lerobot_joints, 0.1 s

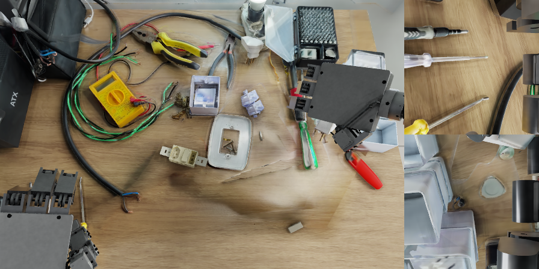R joints -64 57 -137 94 70 -33 112, 532 -317 85, 15 -42 -90, -82 -56 12, 18, tips -59 -72 132, -63 -102 126, -33 -101 106, -5 -90 65. L joints -74 -83 -26 113 101 -59 121, 330 179 108, 21 13 -97, 90 36 24, 28, tips -57 89 122, -59 121 118, -36 146 125, -11 105 32. Camera 294 -68 619, 33 2 -94, 1 -100 -2
{"right_j1.pos": -64.1, "right_j2.pos": 56.6, "right_j3.pos": -137.2, "right_j4.pos": 94.0, "right_j5.pos": 69.5, "right_j6.pos": -32.7, "right_j7.pos": 112.1, "right_grip.pos": 15, "right_thumb_x.pos": -58.5, "right_thumb_y.pos": -71.9, "right_thumb_z.pos": 131.9, "right_index_x.pos": -63.0, "right_index_y.pos": -102.2, "right_index_z.pos": 126.2, "right_middle_x.pos": -32.8, "right_middle_y.pos": -100.6, "right_middle_z.pos": 106.4, "right_ring_x.pos": -5.4, "right_ring_y.pos": -90.2, "right_ring_z.pos": 65.1, "left_j1.pos": -74.5, "left_j2.pos": -82.7, "left_j3.pos": -26.2, "left_j4.pos": 113.1, "left_j5.pos": 101.0, "left_j6.pos": -58.7, "left_j7.pos": 121.0, "left_grip.pos": 22, "left_thumb_x.pos": -57.3, "left_thumb_y.pos": 89.1, "left_thumb_z.pos": 122.0, "left_index_x.pos": -59.0, "left_index_y.pos": 121.3, "left_index_z.pos": 117.6, "left_middle_x.pos": -35.8, "left_middle_y.pos": 146.1, "left_middle_z.pos": 125.0, "left_ring_x.pos": -11.3, "left_ring_y.pos": 104.9, "left_ring_z.pos": 31.8}

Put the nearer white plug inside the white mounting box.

{"right_j1.pos": -61.5, "right_j2.pos": 62.1, "right_j3.pos": -138.2, "right_j4.pos": 90.4, "right_j5.pos": 73.2, "right_j6.pos": -35.4, "right_j7.pos": 107.6, "right_grip.pos": 12, "right_thumb_x.pos": -58.4, "right_thumb_y.pos": -71.9, "right_thumb_z.pos": 131.8, "right_index_x.pos": -63.3, "right_index_y.pos": -102.9, "right_index_z.pos": 126.8, "right_middle_x.pos": -32.7, "right_middle_y.pos": -100.1, "right_middle_z.pos": 105.8, "right_ring_x.pos": -5.4, "right_ring_y.pos": -90.1, "right_ring_z.pos": 64.8, "left_j1.pos": -74.5, "left_j2.pos": -82.7, "left_j3.pos": -26.2, "left_j4.pos": 113.1, "left_j5.pos": 101.0, "left_j6.pos": -58.7, "left_j7.pos": 121.0, "left_grip.pos": 22, "left_thumb_x.pos": -57.0, "left_thumb_y.pos": 89.5, "left_thumb_z.pos": 121.6, "left_index_x.pos": -58.9, "left_index_y.pos": 121.2, "left_index_z.pos": 117.5, "left_middle_x.pos": -35.8, "left_middle_y.pos": 145.9, "left_middle_z.pos": 124.9, "left_ring_x.pos": -11.1, "left_ring_y.pos": 104.9, "left_ring_z.pos": 32.3}
